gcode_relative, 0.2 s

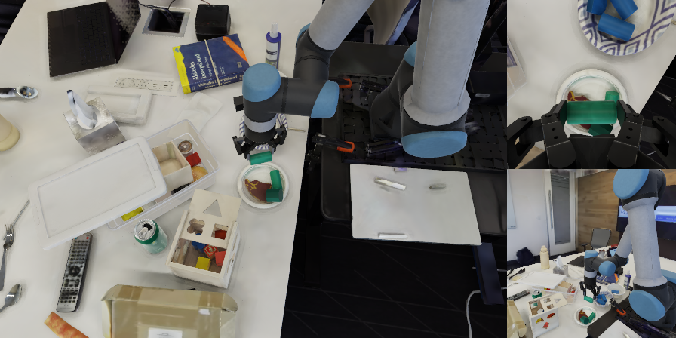R 366 110 135, -1 0 -100, -94 -33 1, 57. Camera 353 583 964, 3 -45 -89, -100 -7 0

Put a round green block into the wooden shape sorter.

G91 G1 X0.4 Y0.4 Z12.2 A0.0 B0.0 C0.0 S17.3
